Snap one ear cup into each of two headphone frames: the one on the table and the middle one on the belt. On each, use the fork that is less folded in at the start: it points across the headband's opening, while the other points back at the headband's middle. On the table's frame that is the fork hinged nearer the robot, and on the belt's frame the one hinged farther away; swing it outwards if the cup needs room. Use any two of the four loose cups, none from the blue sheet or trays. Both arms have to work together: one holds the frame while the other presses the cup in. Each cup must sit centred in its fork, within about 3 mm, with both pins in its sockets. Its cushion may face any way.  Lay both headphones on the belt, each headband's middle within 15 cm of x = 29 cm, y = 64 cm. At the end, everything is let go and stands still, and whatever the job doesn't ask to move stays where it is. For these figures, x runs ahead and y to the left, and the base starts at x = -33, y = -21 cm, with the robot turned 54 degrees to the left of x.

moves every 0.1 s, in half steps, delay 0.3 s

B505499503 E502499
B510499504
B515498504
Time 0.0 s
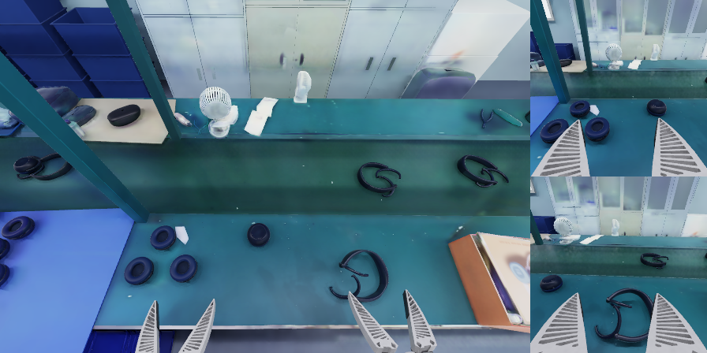C555 R566646270497544590600500504119e561623114 L455646265497544590600500503119e449624108 E500530

B519497504
B520496505
B521496505
B521496505
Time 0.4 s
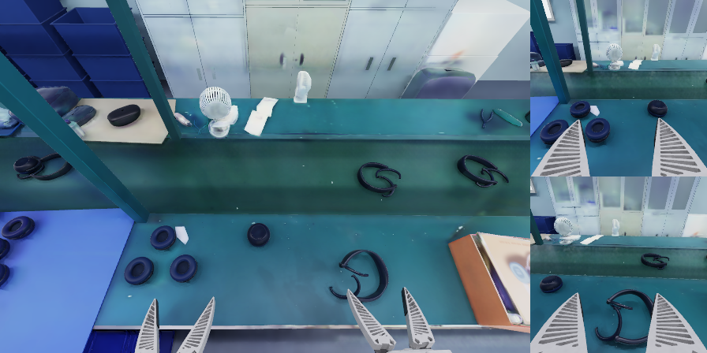C555 R565646272497544590600500504119e561623115 L454646266497544590600500504119e449624109 E500530

B521496505
B521495505
B521495505
B521495505
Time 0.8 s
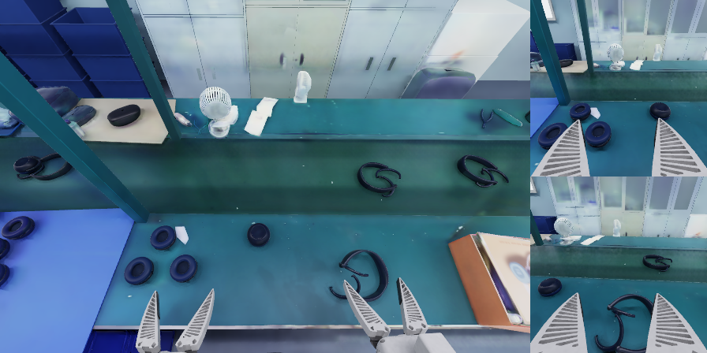C555 R564646277496544589600500505119e562623120 L453646271496544590600500504119e449624113 E500530

B521495505
B521495505
B521495504
B521495505
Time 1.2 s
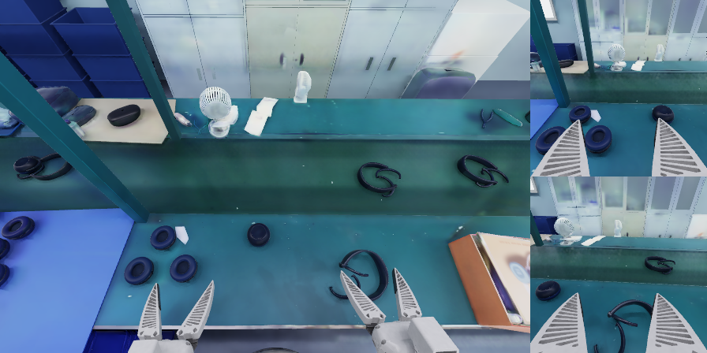C555 R563646283495544589600500506119e563623126 L452646275495544590600500506119e450624118 E500530

B521495505
B521495505
B521496505
B521496505
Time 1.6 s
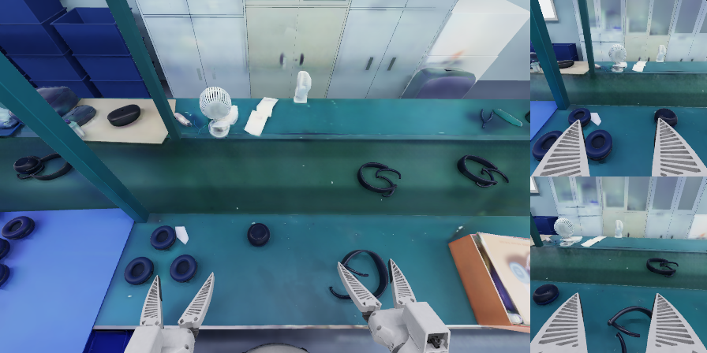C555 R563646288494544589600500507119e563623131 L452646279494544590600500506119e451624122 E500530

B520496505
B520495505
B520495504
B521495504
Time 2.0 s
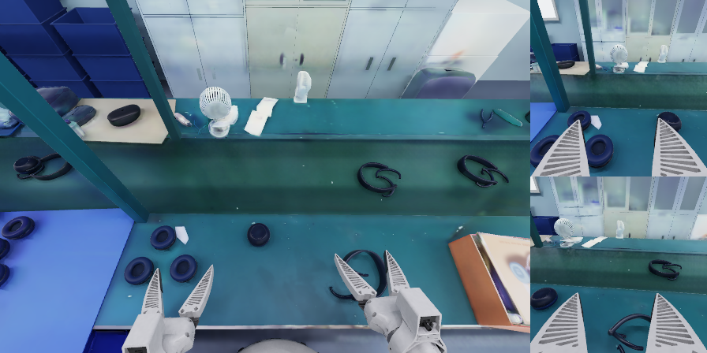C555 R562646293493544589600500508119e564623136 L451646283493544590600500507119e451624126 E500530

B521495505
B521495505
B521495505
B521495505
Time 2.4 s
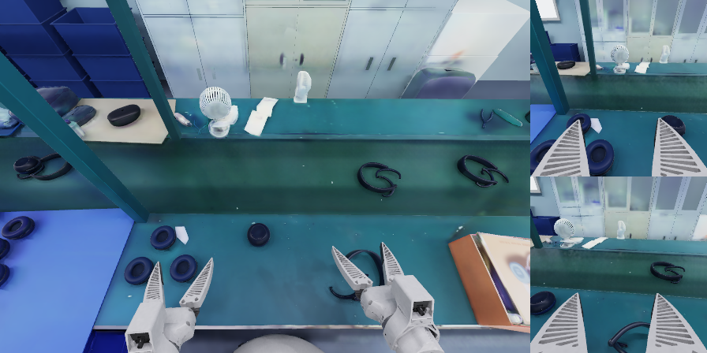C555 R561646298492544589600500509119e564623141 L450646287493544590600500508119e452624130 E500530

B521495505
B521495505
B521495505
B521495505
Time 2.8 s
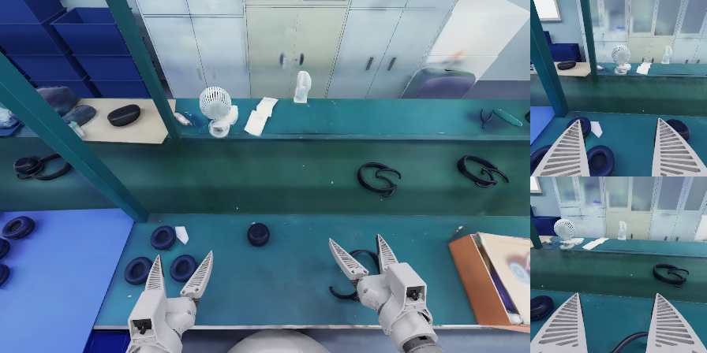C555 R560646304491544589600500510119e565623147 L449646292492544589600500509119e452624135 E500530

B521496505
B521496505
B521496505
B521495505
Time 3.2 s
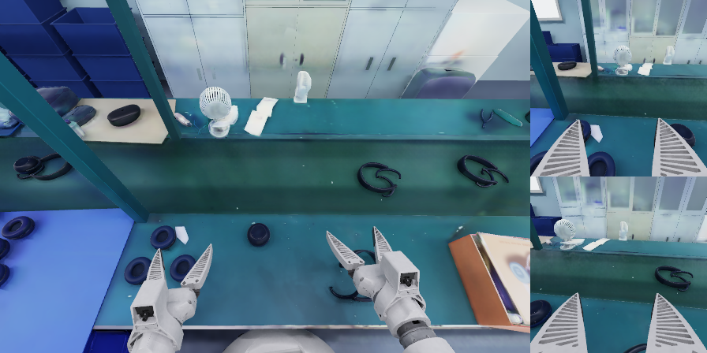C555 R559646309491544589599500511119e565623152 L448646296491544589599500510119e453624138 E500530

B521495505
B521495505
B520495504
B520495504
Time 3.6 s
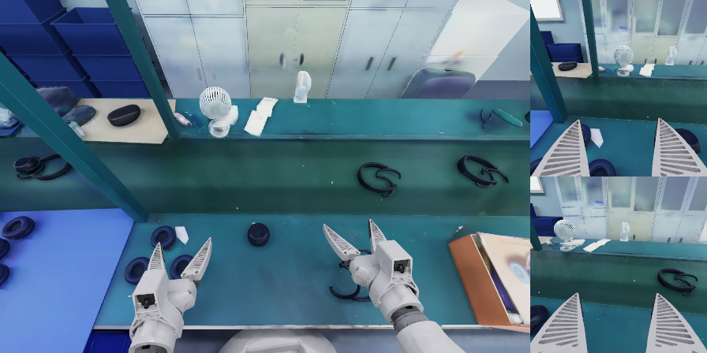C555 R557646315490544589599500512119e565623158 L446646301490544589599500511119e453624143 E500530

B520495505
B521495505
B521495505
B521495505
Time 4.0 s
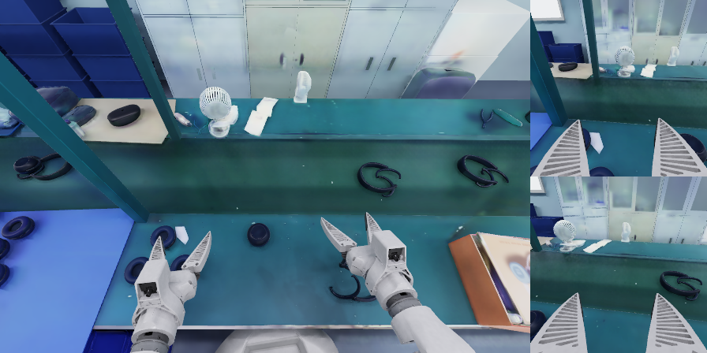C555 R556646319489544589599500512119e565623163 L446646304489544589599500512119e454624147 E500530

B521495505
B521495505
B521495505
B521495505
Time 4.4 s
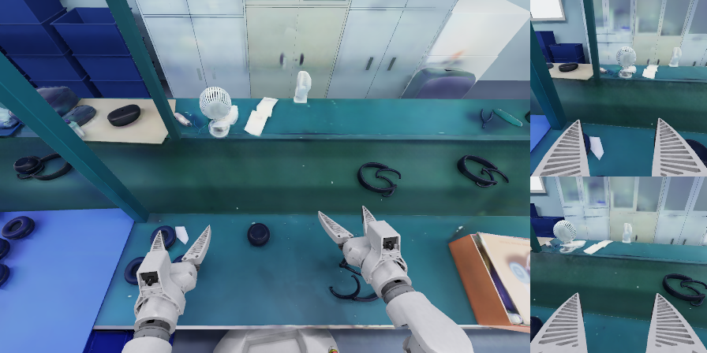C555 R555646325488544589599500513119e566623168 L445646308488544589599500513119e454624151 E500530

B521496505
B521496505
B520496505
B520495505
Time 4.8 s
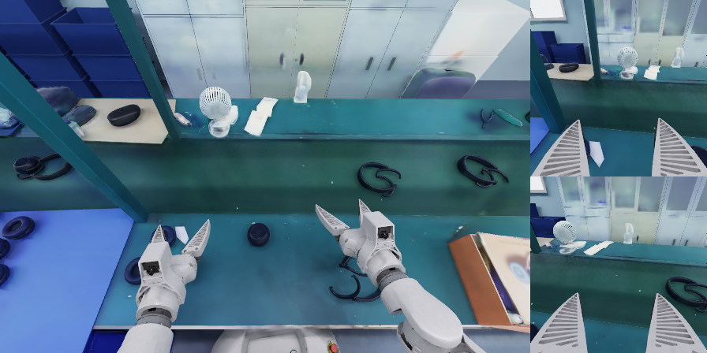C555 R554646331487544589599500514119e566623174 L443646313487544589599500514119e454624156 E500530

B520495505
B521495505
B521495504
B521495504
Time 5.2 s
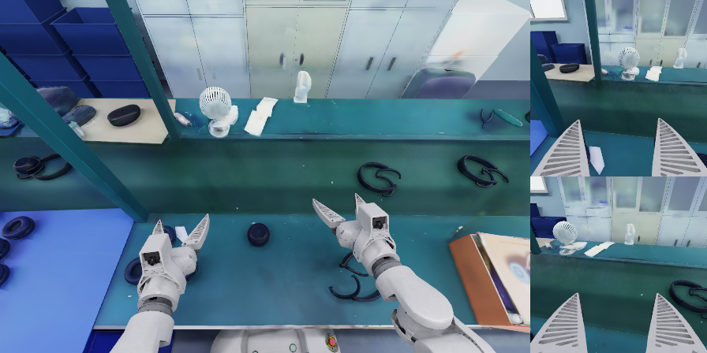C555 R552646335487544589599500515119e566623179 L442646317487544589599500515119e455624160 E500530

B521495505
B521495505
B521495505
B521495505
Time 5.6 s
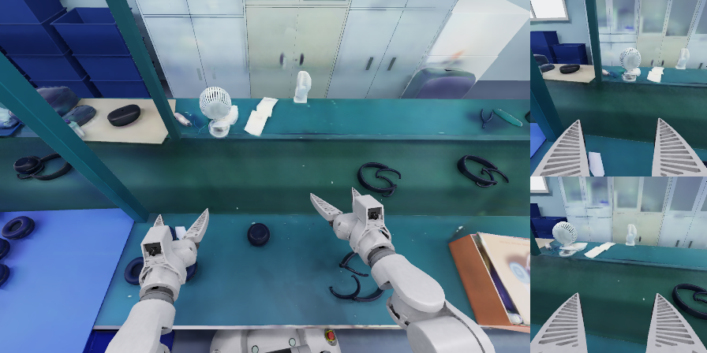C555 R551646341486544588599500516119e566623184 L441646321486544589599500516119e455624164 E500530

B521495505
B520495505
B520495505
B520495505
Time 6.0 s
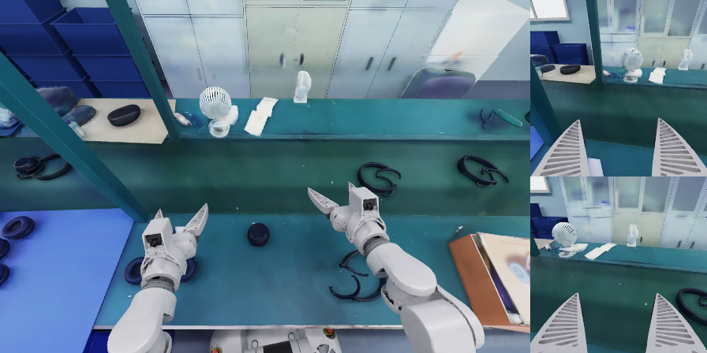C555 R549646346485544588599500517119e566623190 L440646326485544589599500517119e455624169 E500530

B521496505
B521496505
B521496505
B521496505
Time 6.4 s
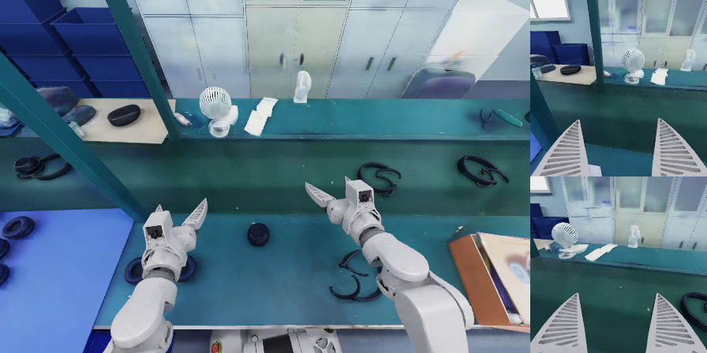C555 R548646351484544588598500518119e566623195 L438646330484544588598500518119e455624173 E500530

B521496505
B521496505
B521496504
B521496504
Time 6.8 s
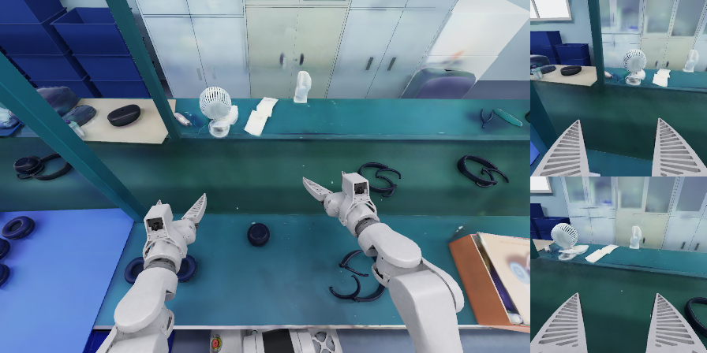C555 R546646356483544588598500519119e566623200 L437646333483544588598500518119e455624177 E500530

B521496505
B520496505
B520496505
B520496505
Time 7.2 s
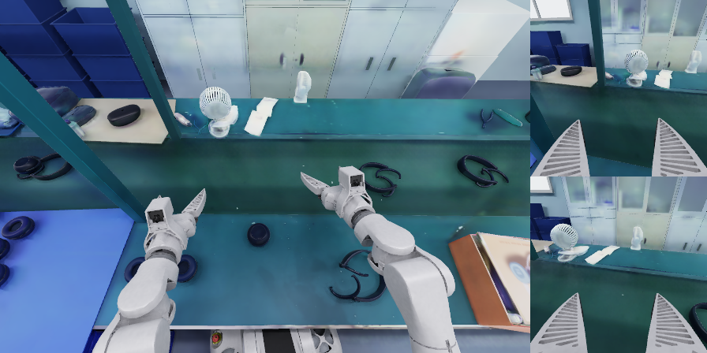C555 R545646361482544588598500520119e566623206 L436646338482544588598500519119e456624182 E500530

B521496505
B521496505
B521497505
B521497505
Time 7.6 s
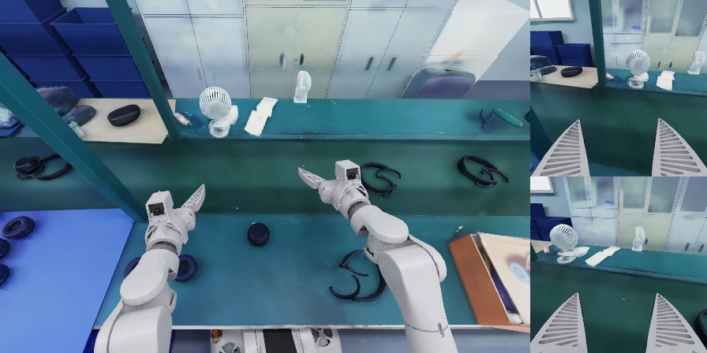C555 R543646366482544588598500521119e566623210 L435646341482544588598500520119e456624185 E500530

B521497505
B521497505
B516498503
B511499502
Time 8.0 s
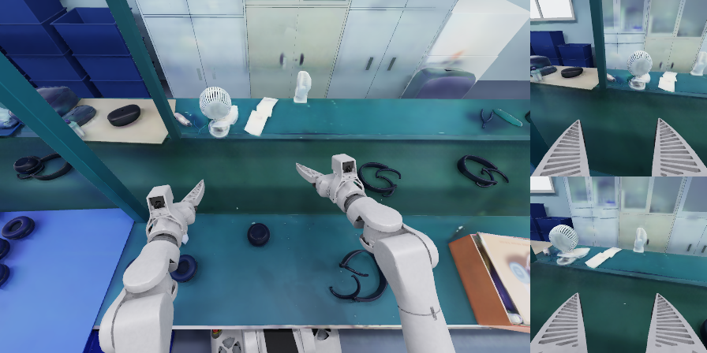C555 R542646372481544587598500522119e566623216 L433646346481544588598500521119e456624190 E500530

B507500501
hold
hold
hold
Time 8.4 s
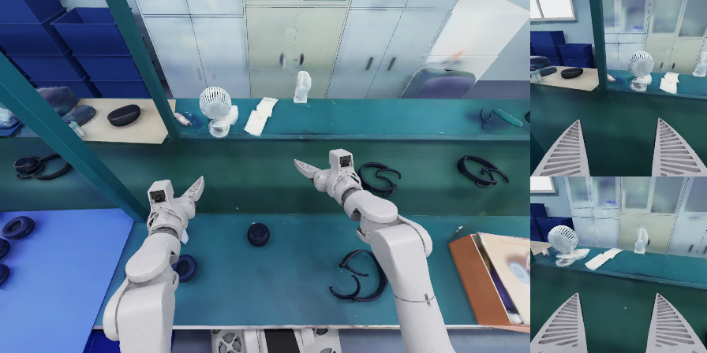C555 R541646375480544587597500522119e566623220 L432646349480544588598500522119e456624193 E500530

hold
R517504473498498500460 L515500489501512506460
R531508448496498501460 L530502478501522513460
R533518448494498501460 L524508475501518513460
R531520446494498501471 L524510475501520513469
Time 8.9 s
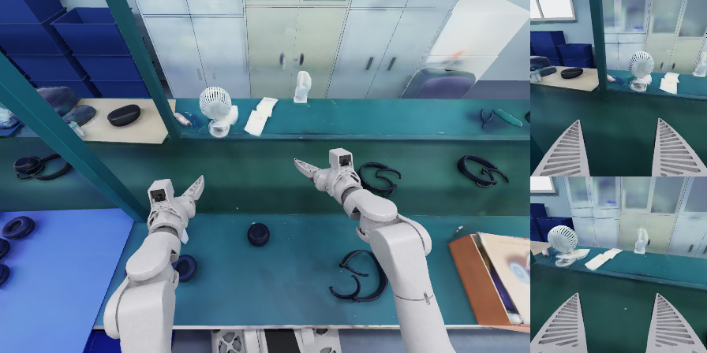C555 R541646375480544587597500523109e566624219 L433645349481543588598501520109e455624193 E500530

R537518437494498501481 L533508473501526515479
R531518446 L524508475499520514500
R531520446496496501500 L524508475501520515500
R536520436493496503500 L533506473503524515500
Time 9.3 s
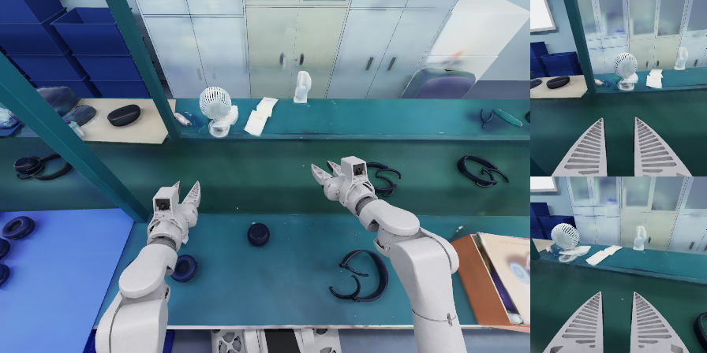C555 R547646365478546586597501524047e571627214 L439645345492541591599510505045e449625186 E500530

R534520444494498501500 L524508475499520512500
R530518443494496501500 L526508475499520512500
R536518436494496501500 L533504473501524515500
R531516446 L526508475501520513500
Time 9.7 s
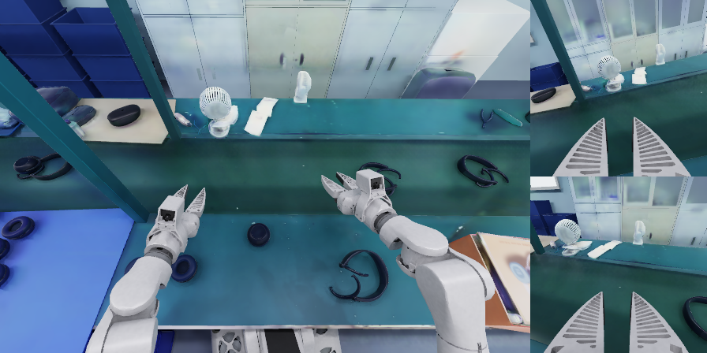C555 R554648355476548584597503526045e576631206 L445646341502540592598519490043e441623179 E500530

R527518445494498501500 L524508475501520515500
R534518436494496501500 L534508471500524516500
R529516445494496499500 L524506477501520515500
R530518443494498501500 L524508477501520515500
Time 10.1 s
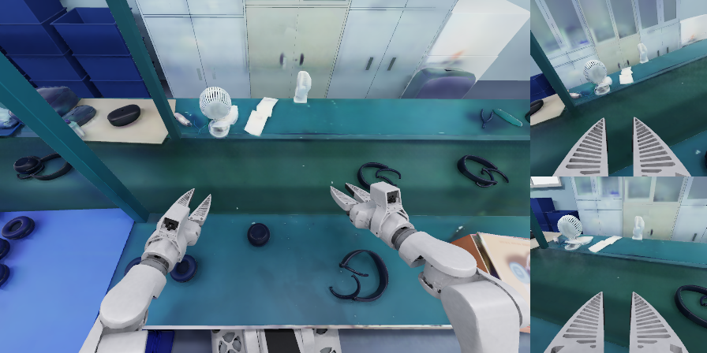C555 R561650344474551582596504528045e582633198 L452646336514540591592529473043e434620174 E500530

R536516436494498501500 L533508473501524515500
R530518443494496501500 L526508475501520513500
R528518443494496501500 L524508477501520515500
R534518436494498501500 L531510472500524516500
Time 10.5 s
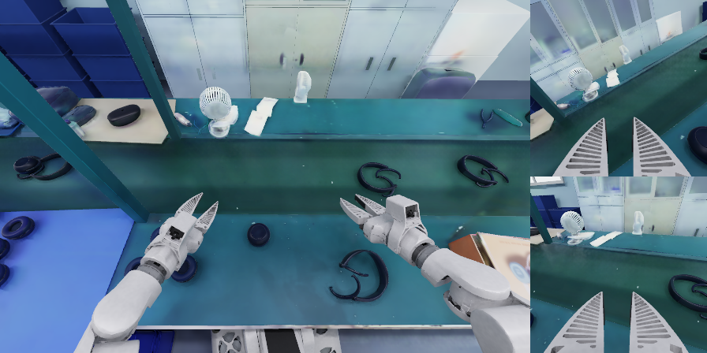C555 R566651335472552581595505529045e587633192 L458647332523541589585537461043e429617172 E500530

R527516445494498501500 L524508477501520513500
R528516443494496501500e536494453 L524506477501520513500
R534516436494496501500e542490446 L531510472500524516500
R529516445 L523506479501520515500
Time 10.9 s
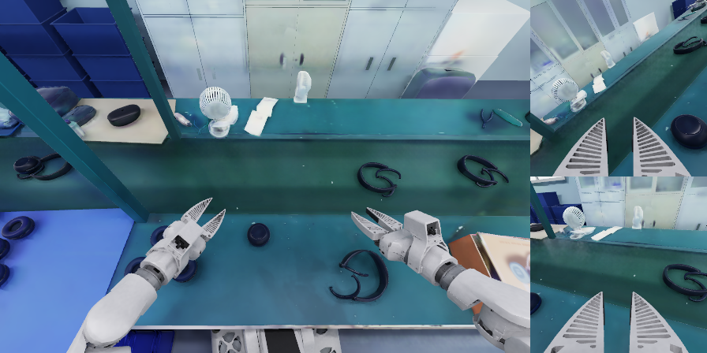C555 R573653324470555578595507531045e592633184 L464647327532542585574545450043e424613170 E500530

R527514445496496499500 L521502480501520515500
R534512436494496501500 L528504476502524517500
R527514445494498501500 L523504481503520513500
R525516444494496501500 L523504481501520513500
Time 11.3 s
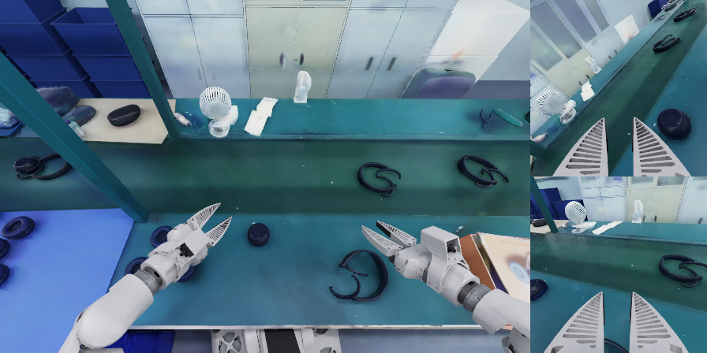C555 R579655314469557576594508532045e598632175 L470648323541545579561551439043e420609170 E500530

R532514436496496501500 L530506476500524516500
R527514445496496501500 L523500481501520513500
R526516442494496501500 L521500480503520513500
R534514436494498501500 L528504476502524517500
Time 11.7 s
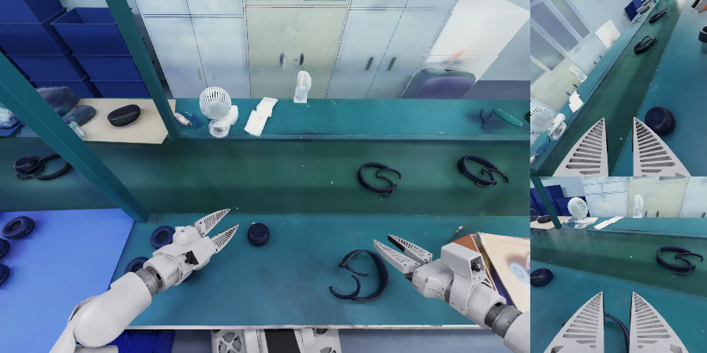C555 R586656304467559574593510534045e603629166 L476649318549549572545557431043e417605171 E500530

R525512444494498501500 L523502481501520513500
R523514448494496501500e524470450 L520500484501520513500
R525510448e524468450 L523504481501520513500
R528516449494498501500 L520498484503518513500
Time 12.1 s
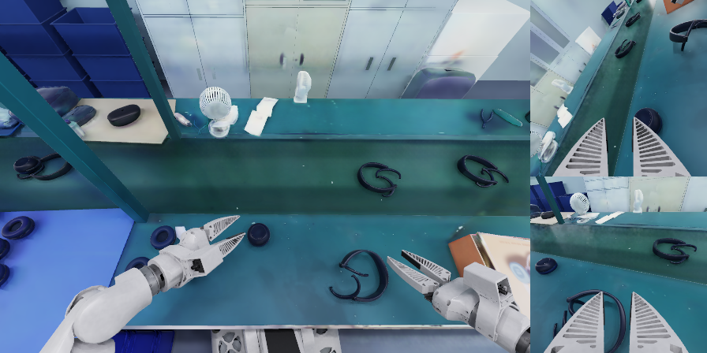C555 R592658293465561571593512536045e606625156 L482650313555553565528561426043e415602174 E500530

R517514463 L513500489502512509500
R506520485 L510500492503510507500
R499526496 L512504491500510508500
R499528498 L511504490501510506500
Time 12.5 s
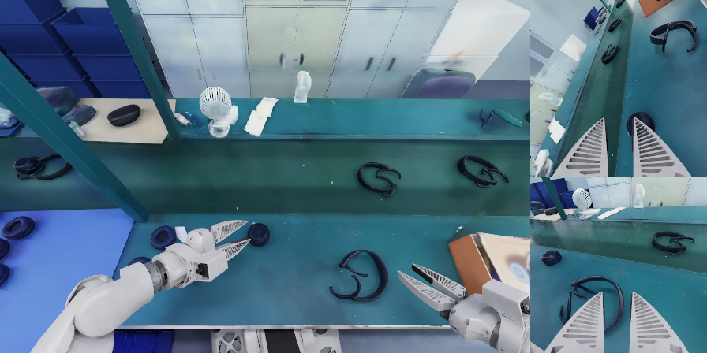C555 R597659285463562569592513537045e610620149 L487650309559557558514563424043e414599177 E500530

R500524498 L508500492501508504500
R500520498 L506504493501506506500
R502518499 L508502494501506506500
R502518499 L510500494501506504500
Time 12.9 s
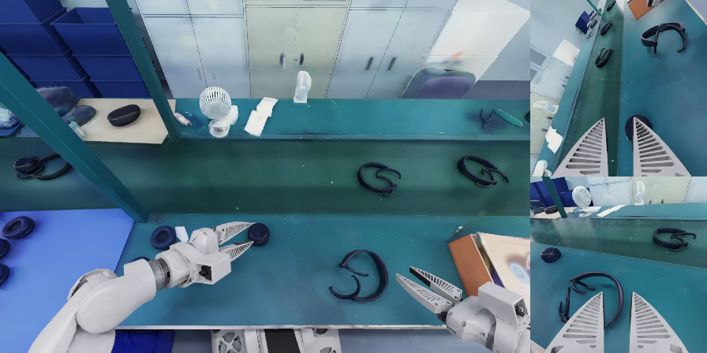C555 R596664285463562569592514537045e609619148 L489650307560559554505564424043e414598179 E500530

R500518500 L508500494501506504500
R500516500 L506502493501506504500
R500510498 L503502497
R500504498
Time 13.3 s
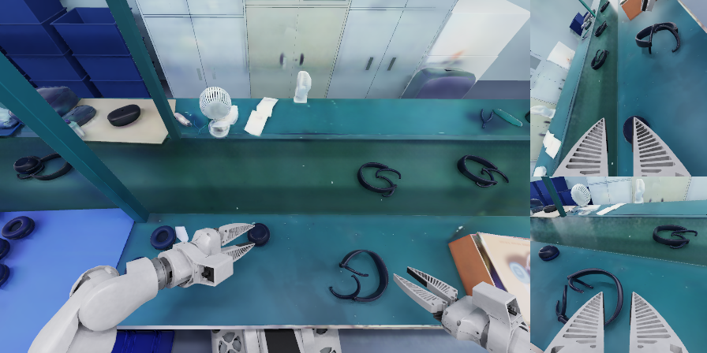C555 R596666285463562569592514537045e609620147 L491651306561560552501565424043e414598180 E500530

R500504498
R500504498 L499504498
R500504498
hold
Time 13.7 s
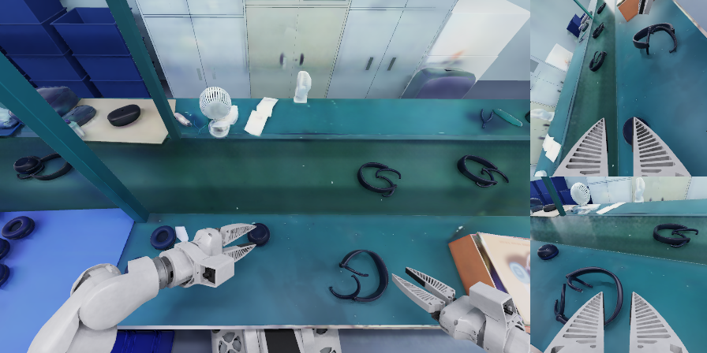C555 R596668285463562569592514537045e608620148 L491650306561561551499565424043e413597181 E500530

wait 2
R494522515
R487540530498498500500
R492524527
R494518527
R490524526
R490522526
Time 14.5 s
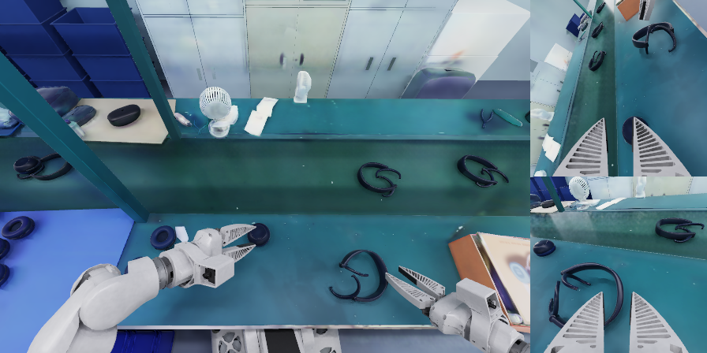C555 R595674288463564567592514537045e608621151 L491651306561561551498565424043e413597181 E500530

R493518521
R496514518
R497510514
R498506510
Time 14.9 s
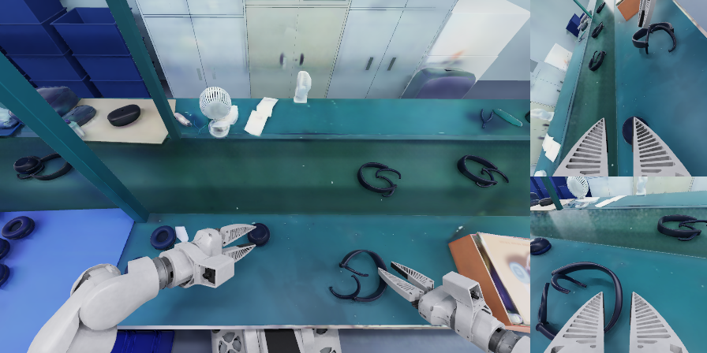C555 R593679292463564567592514538045e608623154 L491651306561561551498565424043e413597181 E500530

R496506509
R496506509
R498506510
R498508510
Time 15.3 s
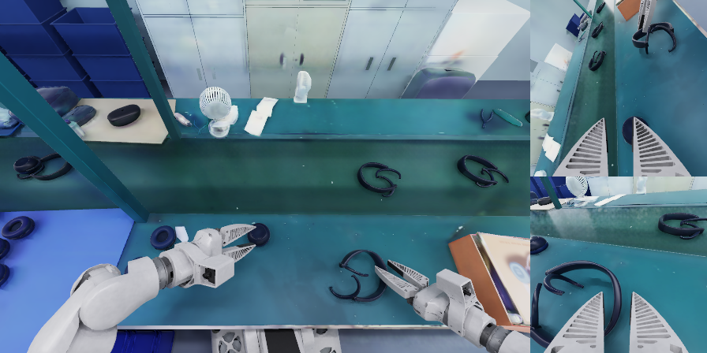C555 R592681294463564568592514538045e607624155 L491651306561561551498565424043e413597181 E500530

R496506507
R499500506
R499498504
R499496504
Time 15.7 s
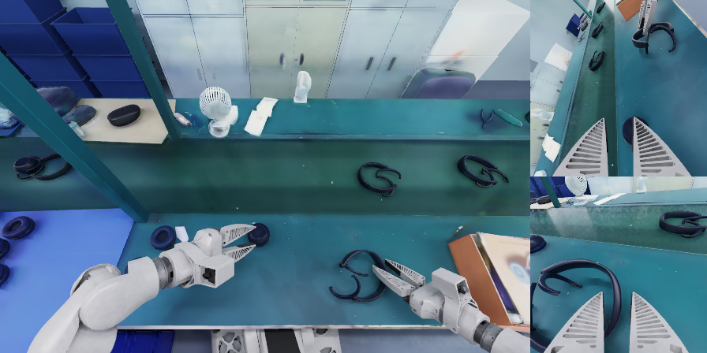C555 R592683295463564568592514538045e607624156 L491651306561561551498565424043e413597181 E500530

R499496504
R499498504
hold
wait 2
R500500500500500500460
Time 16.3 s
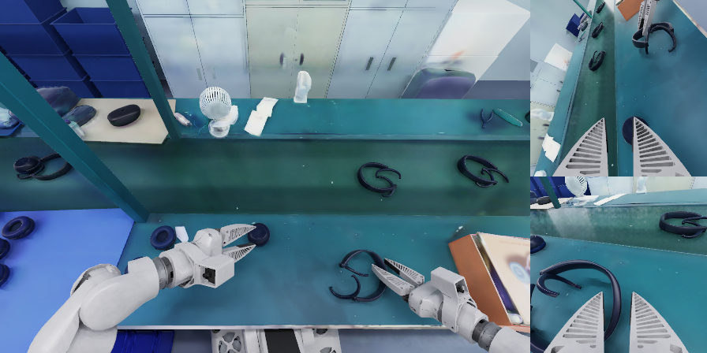C555 R591683295462563568592514538045e607625157 L491651306561561551498565424043e413597181 E500530

R500500500500500500460
R500500500500500500476
R500500500500500500486
R500500500500500500486
R500500498500500500486
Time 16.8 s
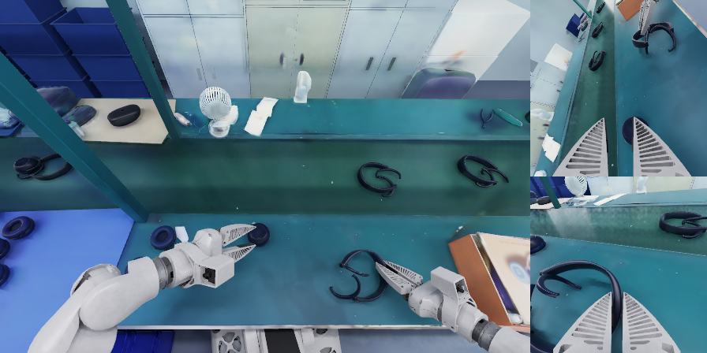C555 R591683295463563568592514538015e607625157 L491651306561561551498565424043e413597181 E500530

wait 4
R500486500
R500474500
R497450505
R490432508500498502490
R491450510
R471478526499496504490
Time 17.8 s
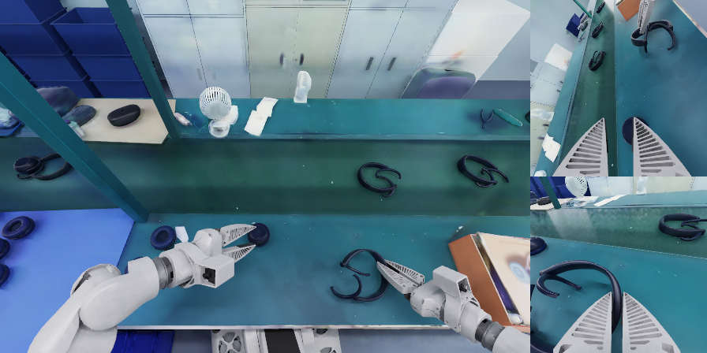C555 R591680295463564568592514537015e607625157 L491651306561561551498565424043e413597181 E500530

R453490544496492507490
R451490550498492508490
R453490551498494508490 L515506497501506502500
R447494551498492508490 L528514494503514505500
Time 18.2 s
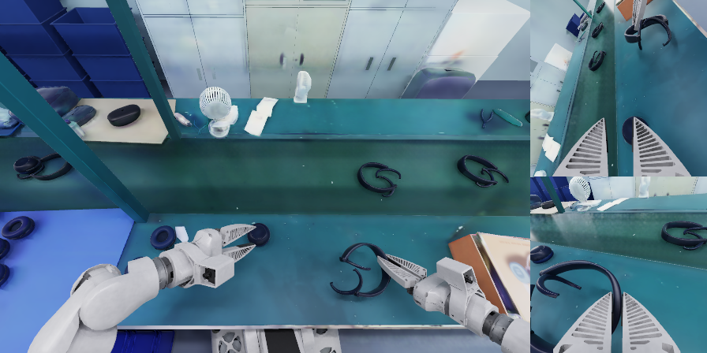C555 R586673300459564565590517540015e609627165 L491651306561561551498565424043e414597181 E500530

R451492552498492508490 L531508497503516505500
R451492552498494508490 L531506499505514505500
R446492553498494508490 L531506499507514506500
R451490552498494508490 L531508499505514503500
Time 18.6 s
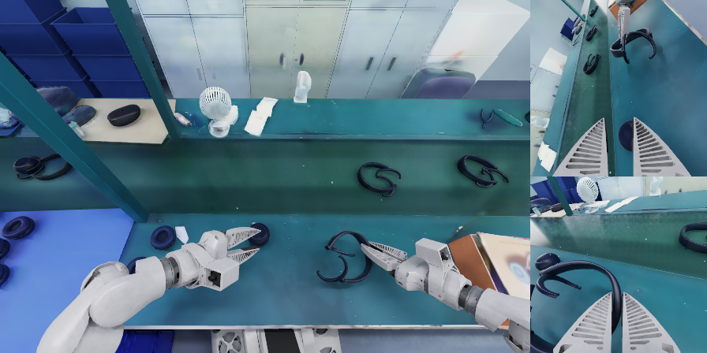C555 R578673308454563562587521544014e608629177 L495654304562562547492565424043e414598183 E500530

R452490554496492507490e499498572 L531506501505514503500
R446492555496492509490e499494574 L533508500505516505500e507492532
R454490555498494508490 L531506499505516505500e507490532
R454490555498494508490 L531506507507514506500
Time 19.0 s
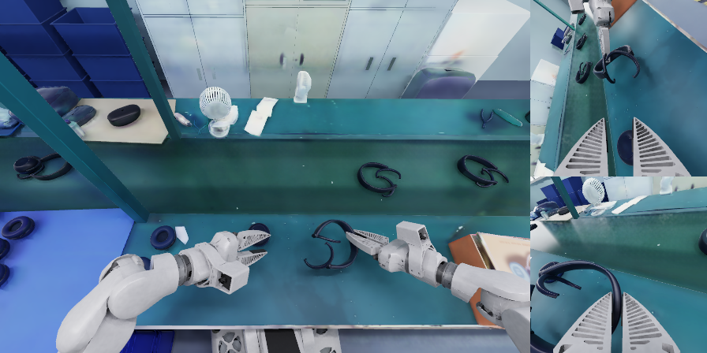C555 R567673318448562558584527547014e607630190 L502657303565563542482567428043e416598187 E500530

R450488556498492508490 L541516508505514505500
R453486553500494508490 L544516506505514503500
R473486535501496506490 L525502508504508501500
R489490514 L522506513
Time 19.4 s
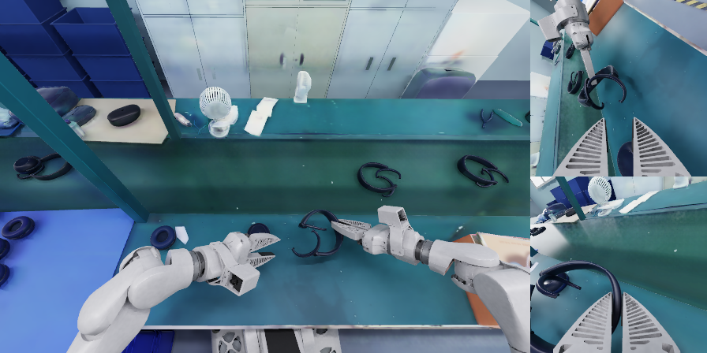C555 R557674327442561553580533550014e605629202 L509661301566566536471567432043e418598193 E500530

R495492505 L525516516
R496494501 L525514514
R496496501 L522508513
R496496499 L514504510
